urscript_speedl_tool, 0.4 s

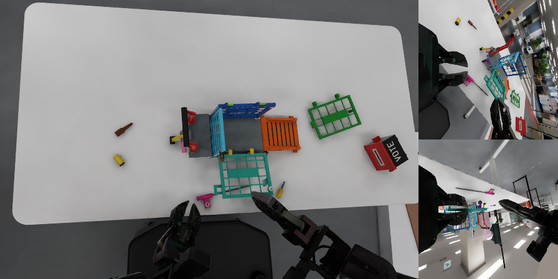R 257 756 -17, -76 15 64, -2 -98 20, 8. L 89 787 -46, 29 61 74, 85 19 -49, 16. Camera 843, 17 97 16, 98 -18 0

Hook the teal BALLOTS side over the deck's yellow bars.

speedl(in_tool([-0.004, -0.021, 0.002, -0.01, 0.02, -0.01]), a=5) # right
rq_move(255) # right
speedl(in_tool([0.000, 0.000, 0.000, 0.00, 0.00, 0.00]), a=5) # left
rq_move(213) # left
